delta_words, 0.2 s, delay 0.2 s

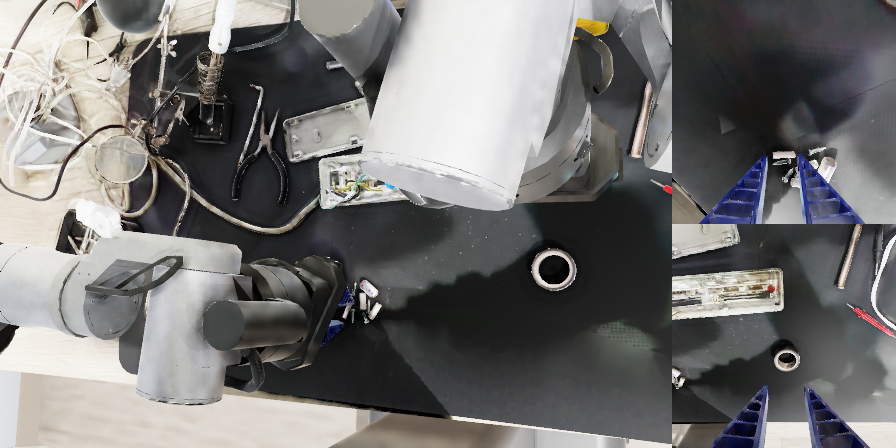R -38 531 84, 0 100 0, 100 0 -3, 31. L -274 680 -20, 1 100 1, 43 -1 90, 27. Camera 696, -38 92 11, 92 38 0

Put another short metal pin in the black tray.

R right 0 tipaway 0 close 1 L right 1 down 5 near 1 tipaway 0 close 6
